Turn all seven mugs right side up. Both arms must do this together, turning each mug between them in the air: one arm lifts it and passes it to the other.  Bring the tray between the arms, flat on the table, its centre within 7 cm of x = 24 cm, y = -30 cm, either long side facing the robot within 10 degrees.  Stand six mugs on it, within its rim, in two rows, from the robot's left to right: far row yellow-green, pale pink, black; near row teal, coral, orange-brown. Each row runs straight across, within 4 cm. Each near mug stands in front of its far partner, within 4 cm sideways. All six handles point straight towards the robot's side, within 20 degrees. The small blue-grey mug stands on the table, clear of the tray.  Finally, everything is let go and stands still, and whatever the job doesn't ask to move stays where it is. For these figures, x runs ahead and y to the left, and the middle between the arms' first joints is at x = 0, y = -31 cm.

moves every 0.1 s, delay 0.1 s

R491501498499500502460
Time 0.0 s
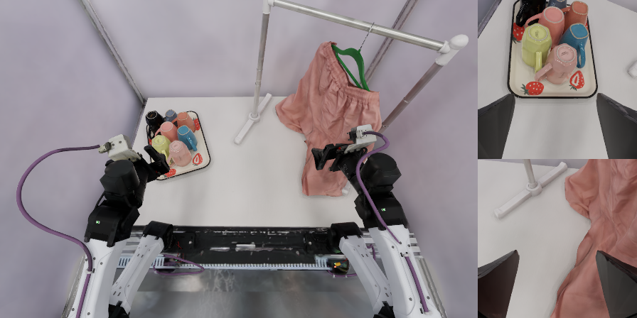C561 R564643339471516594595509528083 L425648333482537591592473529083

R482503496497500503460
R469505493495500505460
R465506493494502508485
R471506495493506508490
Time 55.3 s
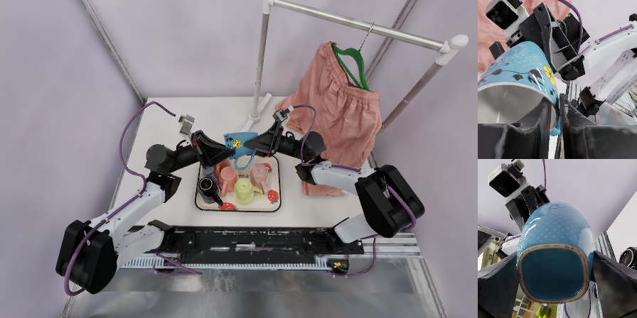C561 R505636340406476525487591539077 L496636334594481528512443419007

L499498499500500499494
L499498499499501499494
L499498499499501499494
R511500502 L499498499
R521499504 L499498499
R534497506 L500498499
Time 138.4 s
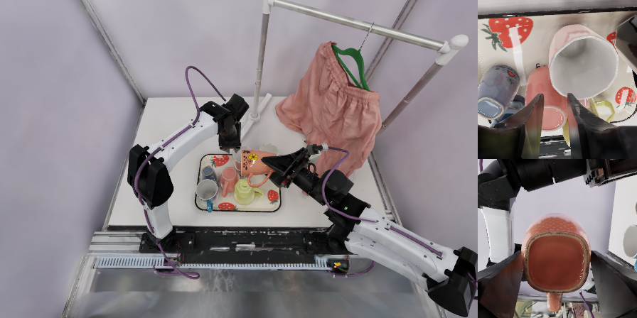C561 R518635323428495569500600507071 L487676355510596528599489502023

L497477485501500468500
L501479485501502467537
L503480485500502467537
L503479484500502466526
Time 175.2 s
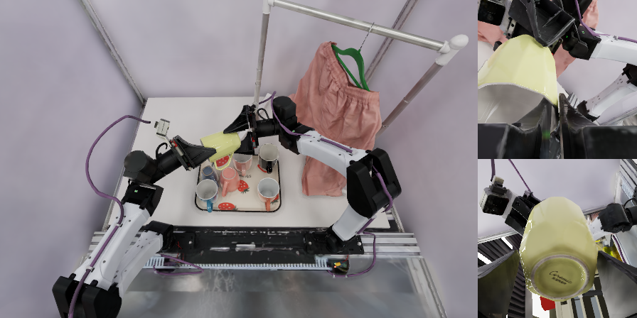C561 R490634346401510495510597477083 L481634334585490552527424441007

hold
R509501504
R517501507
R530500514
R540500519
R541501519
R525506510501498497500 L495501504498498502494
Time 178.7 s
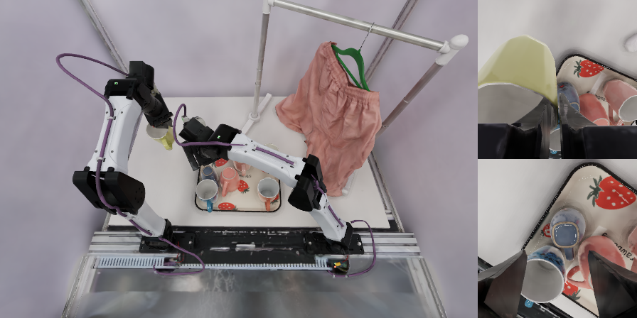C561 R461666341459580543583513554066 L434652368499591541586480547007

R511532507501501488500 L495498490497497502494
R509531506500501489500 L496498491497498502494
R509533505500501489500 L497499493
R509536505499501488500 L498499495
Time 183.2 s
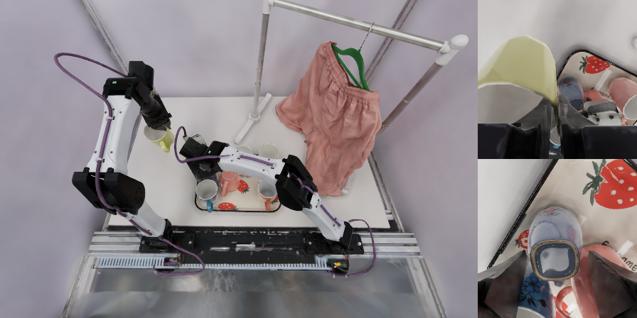C561 R462690341470586542583501556066 L432651365496592538585483549007

R499512498
R500512498
R500512498
R501512498
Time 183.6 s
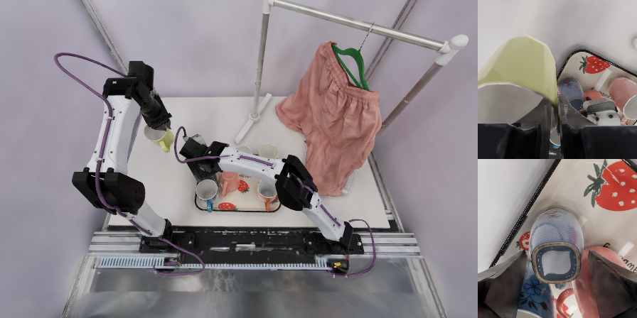C561 R462690341470585542583502556066 L432651365496592538585483549007

R501511498
R501511498
R501510498499499498460
R502510498499500498460
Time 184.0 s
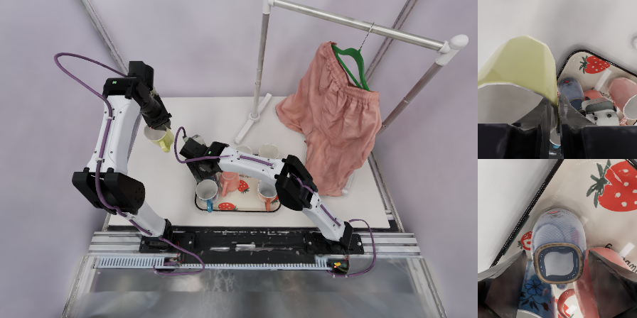C561 R461691341469586542582502557061 L432651365496592538585483549007

R502509499499500498460
R502509498499500498460
R502509498498500498460
R501509498
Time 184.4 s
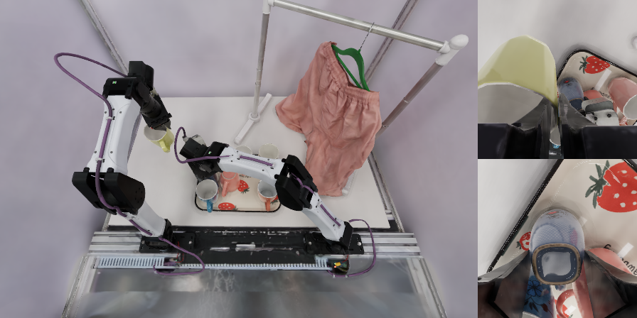C561 R461691341469585542582502557057 L432651365496592538585483549007

R502509499
R502508499
R502509498
R501506498
R501503498
R502499498
R502495498
R502495498
R502495498
R502495498
R502495498
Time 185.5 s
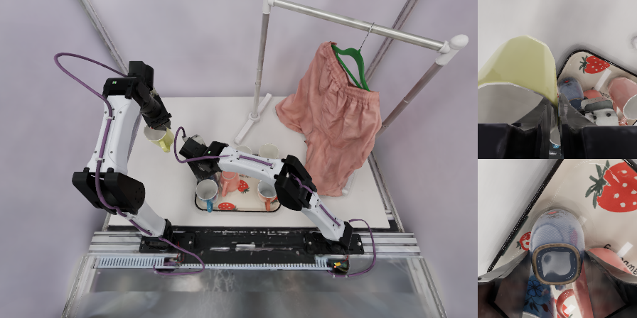C561 R461691341470586541582502557057 L433651365496592538585483549007

R502495498
R502495498
R502495498
R503496498
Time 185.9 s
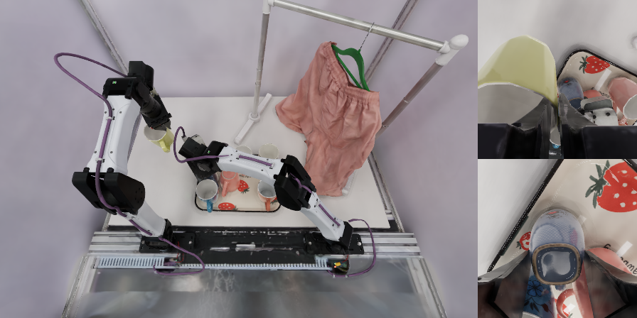C561 R461691341470586541582501557057 L433651365496592538585483549007

R502496499
R502496500
R501496500
R500496500
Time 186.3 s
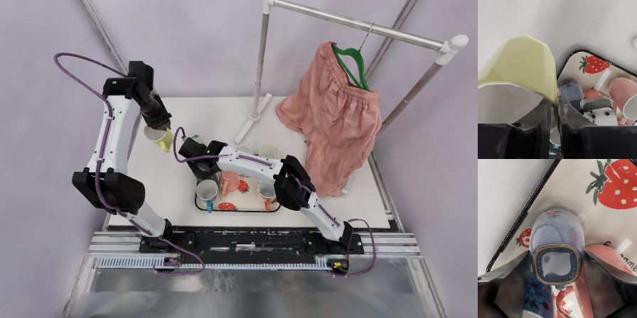C561 R462691340471587540582501557057 L433651365496592538585483549007

R500496501
R499496501
R499496501
R499496501
R499496502
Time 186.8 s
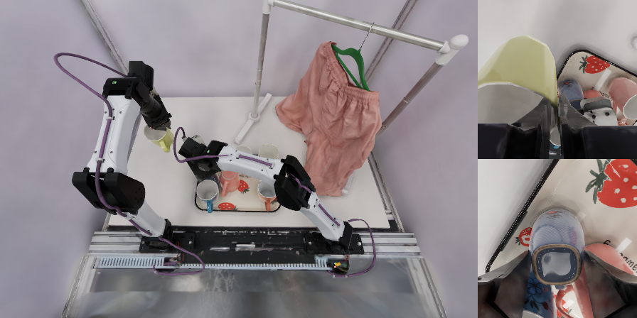C561 R462690340471587539582501557057 L433651365496592538585483549007

R499497502
R499496501
R499497501
R499497501
R499497501
R499497501
R499497501
R499497501
R499493501
R499489501
R499489501
R499490501
R497491502
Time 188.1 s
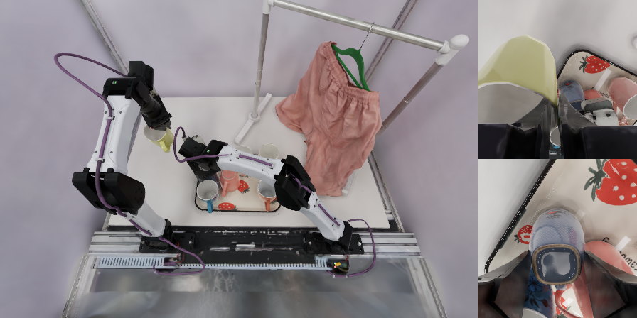C561 R463690340472588539582501557057 L433652365496592538585483549007

R497492503
R497492503
R496492503502501502490
R496493502
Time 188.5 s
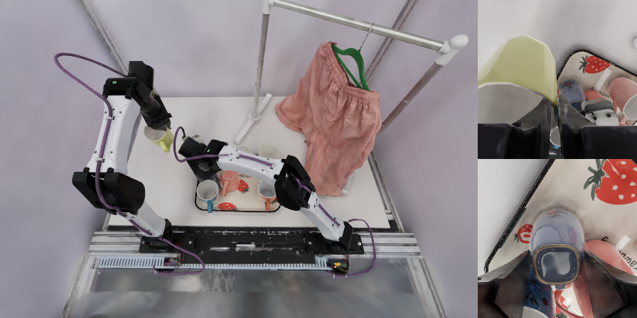C561 R463690340472588539582500557057 L433651365496592538585483549007

R496494502
R498496502
R498497502
R498497502
R498497502
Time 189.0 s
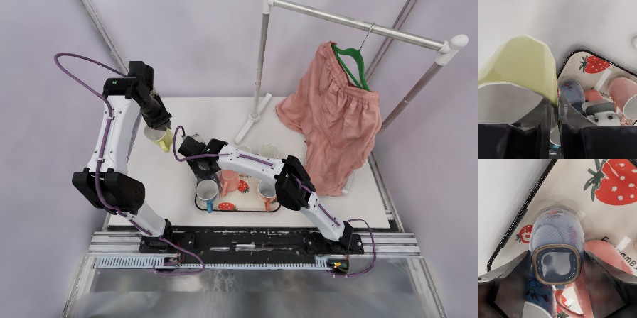C561 R462689340472588539582501557057 L433651365496592538585483549007

R498497502
R498498501
R498498501
R498499501
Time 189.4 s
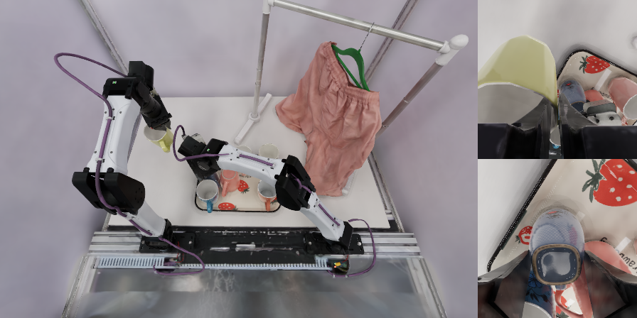C561 R462688340472587540583501556057 L433651365496592538585483549007

R498499500
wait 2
R499494500
R500488500
R500474500
R503464498
R506473497498499497490
R509485495497499494490
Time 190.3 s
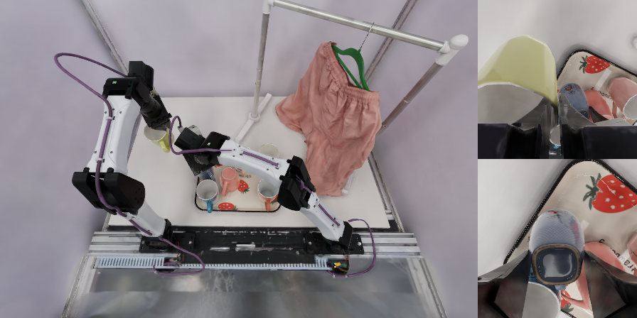C561 R459674342465583544582505557057 L433651365496592538585483549007

R513502493494499490490
R515504492495499490490
R516501491496499492490
R521493488498500496490 L503501500
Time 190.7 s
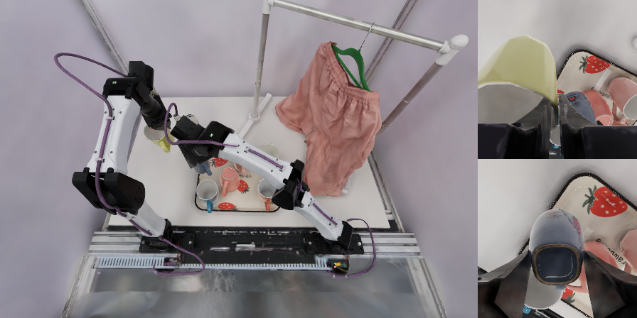C561 R459664342463581545582506557057 L433651365496592538585483549007

R520478488500500501490 L507501499500502500494
R519462489503500507490 L510502498499503500494
R514452493505500515490 L524503496498507500494
R512460495505501517490 L536504494498510501494
